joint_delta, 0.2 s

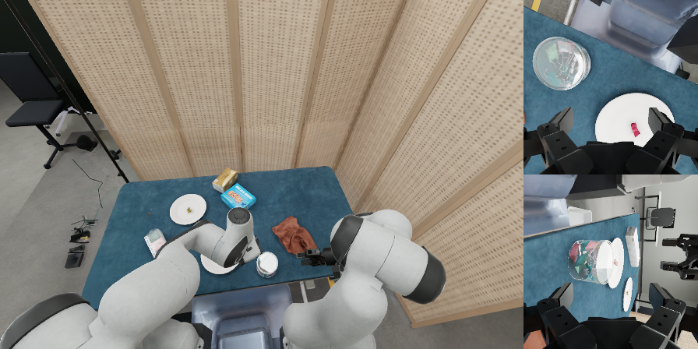R joints -16 9 -22 -154 52 99 58, 281 -248 136, 4 93 -37, 2 37 93, 85. L joints -17 -21 -26 -158 -14 137 74, 284 5 189, 0 0 -100, -50 86 0, 85. Camera -57 -39 1108, 65 -4 -76, -2 -100 3

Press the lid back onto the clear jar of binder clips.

done
